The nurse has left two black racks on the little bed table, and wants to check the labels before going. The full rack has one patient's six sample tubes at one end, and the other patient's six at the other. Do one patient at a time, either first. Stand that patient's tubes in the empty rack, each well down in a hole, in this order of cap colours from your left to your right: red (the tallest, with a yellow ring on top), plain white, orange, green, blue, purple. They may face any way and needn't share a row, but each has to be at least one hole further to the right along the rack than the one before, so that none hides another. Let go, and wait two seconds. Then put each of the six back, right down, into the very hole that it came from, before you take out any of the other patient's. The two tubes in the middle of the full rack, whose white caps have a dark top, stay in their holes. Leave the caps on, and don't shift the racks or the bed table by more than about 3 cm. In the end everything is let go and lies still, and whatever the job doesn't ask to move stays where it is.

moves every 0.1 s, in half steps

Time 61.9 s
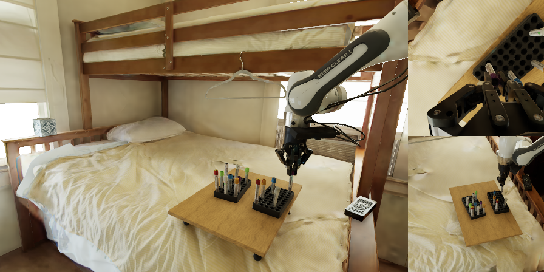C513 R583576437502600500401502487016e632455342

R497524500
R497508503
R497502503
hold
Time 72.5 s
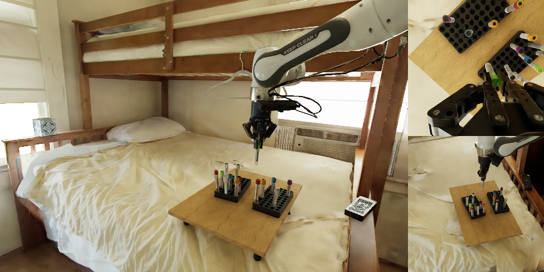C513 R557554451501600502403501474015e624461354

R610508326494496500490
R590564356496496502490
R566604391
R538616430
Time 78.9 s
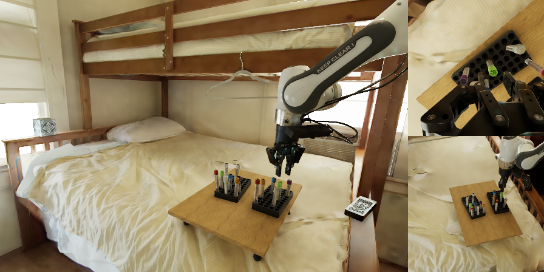C513 R572572429501600502404501473035e631454338

R490498499
R492500501
R493504502
R497506503
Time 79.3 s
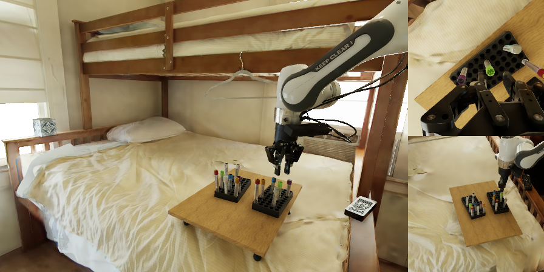C513 R571571429500600500404500473035e631454338

R499506502
R500504503
hold
hold
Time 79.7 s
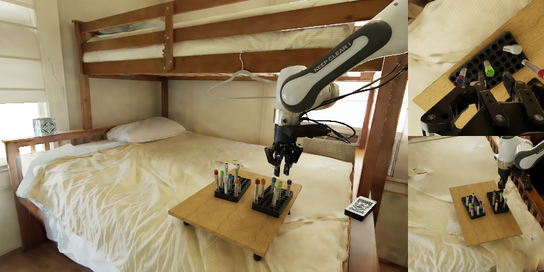C513 R571572429500600500404500472035e631455339

hold
hold
hold
hold
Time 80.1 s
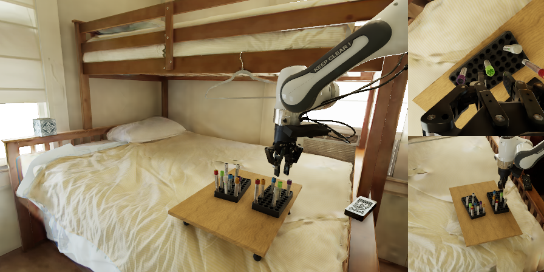C513 R571572429500600500404500472035e631455339

hold
hold
hold
hold
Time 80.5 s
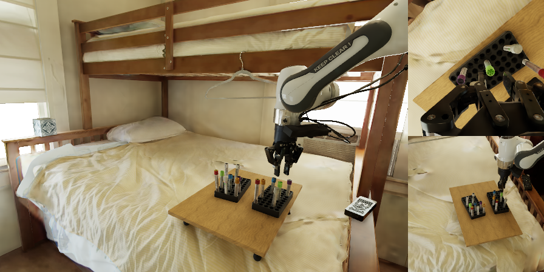C513 R571572429500600500404500472035e631455339

hold
hold
hold
hold
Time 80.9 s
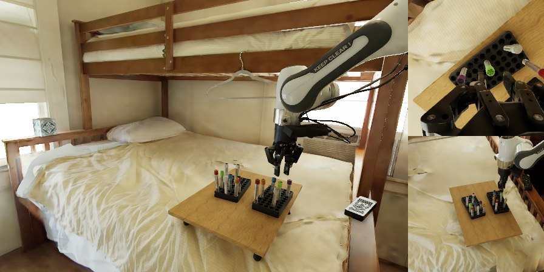C513 R571572429500600500404500472035e631455339

hold
hold
hold
hold
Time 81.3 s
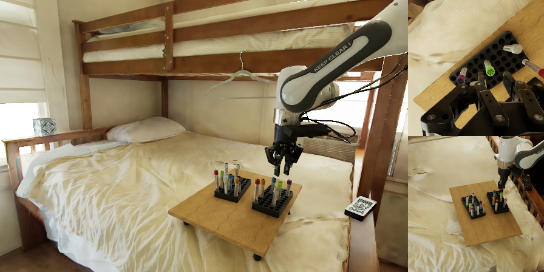C513 R571572429500600500404500472034e631455339

hold
hold
hold
hold
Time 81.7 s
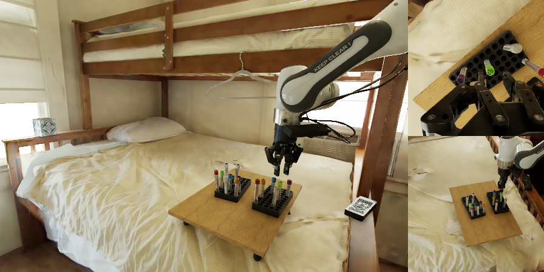C513 R571572429500600500404500472034e631455339

R499512502
R496526505
R496548505
R497568503
R500568500
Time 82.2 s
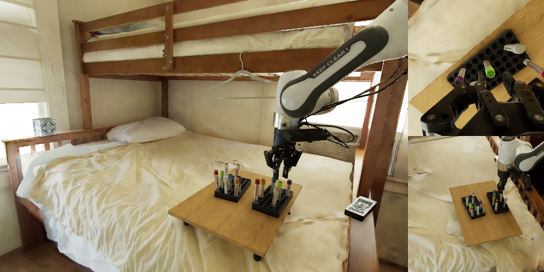C513 R570576429499600500404499472034e630455341

R503558497
R503536500
R503520503
R505510504
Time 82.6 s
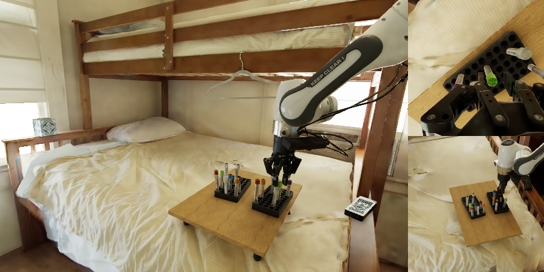C513 R570581429499600499404499472034e629456344

R505508504
R505508504
R503508503
R503508503
R502508501
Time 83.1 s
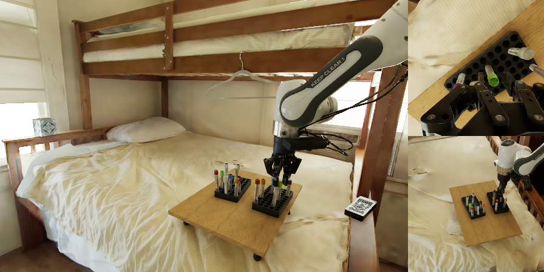C513 R571582429500600500404500471034e629456344

R500506503
R499502502
hold
hold
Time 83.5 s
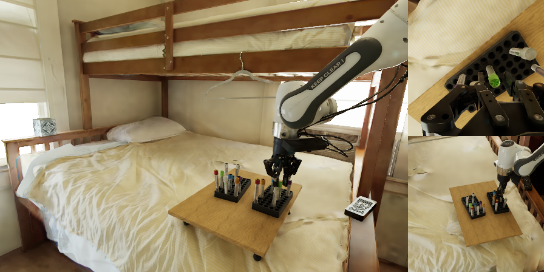C513 R571583429500600500404500472034e629456345

hold
R497498500500500500466
R497498500500500500466
R498496499500500500469
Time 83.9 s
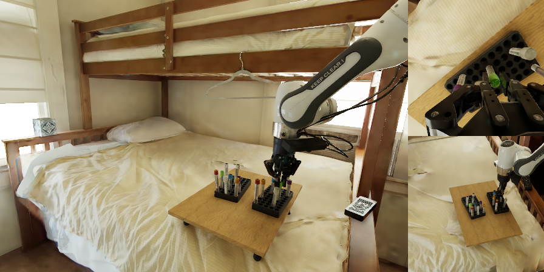C513 R571583429500600500404500472019e629456344

R501496498500500500478
R504482495500500500485
R505468494500500500485
R505422494500500500485
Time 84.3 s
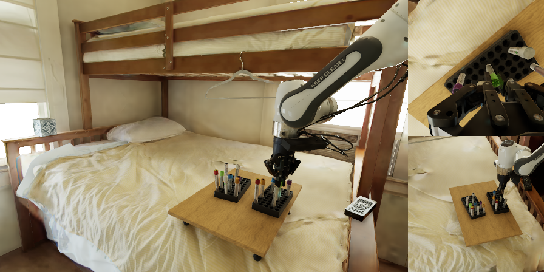C513 R571581430500600501404500472015e629456343

R505380494
R495348506
R484336516
R457378548
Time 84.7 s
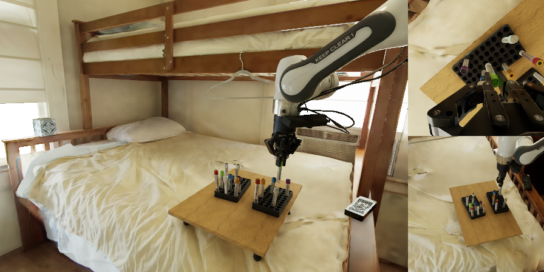C513 R570561433501600504404502473015e631454338

R434426575493500502490
R414496605490500502490
R402548629489500501490
R406588630488500498490
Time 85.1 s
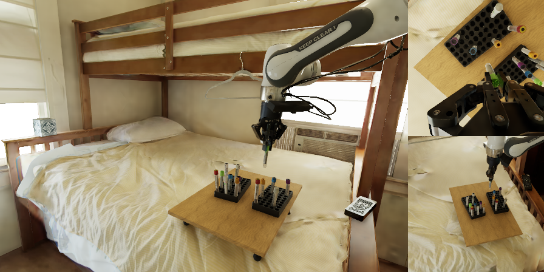C513 R561554444499600504404500473015e628457346

R412606622490500497490
R433604592491500498490
R449594567493500499490
R469566540
